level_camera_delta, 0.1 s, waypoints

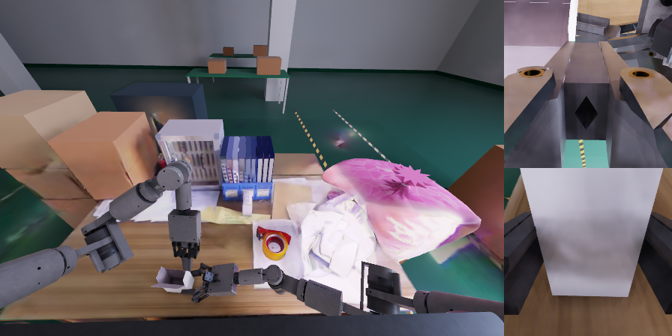R -235 771 227, -93 37 3, 4 1 100, 48. L -212 645 244, -3 91 -42, 100 0 -6, 0. Base. Camera 812, 1 64 77, 100 -2 0

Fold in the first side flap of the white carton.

R500500500501500500497 L504503493501496501500 B500500501
